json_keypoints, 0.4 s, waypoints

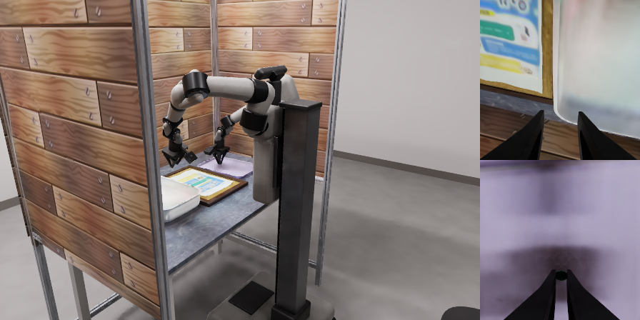R 517 -208 33, 0 0 -100, 100 5 0, 9. L 406 214 174, 34 -16 -93, -7 98 -19, 29. Base. Camera -768 1194 739, 59 -73 -34, -78 -63 0
{"right": {"points": [517.2, -208.4, 153.2, 502.8, -208.8, 33.2, 532.1, -207.5, 33.3]}, "left": {"points": [365.5, 232.3, 285.0, 404.0, 237.7, 168.9, 407.7, 189.4, 178.3]}, "base": [0.0, 0.0, 0.000]}

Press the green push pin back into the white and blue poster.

{"right": {"points": [526.7, -166.7, 190.8, 516.1, -167.6, 70.7, 539.5, -166.3, 70.9]}, "left": {"points": [365.5, 232.1, 285.0, 403.9, 238.0, 168.8, 407.6, 188.8, 178.4]}, "base": [0.0, 0.0, -0.001]}
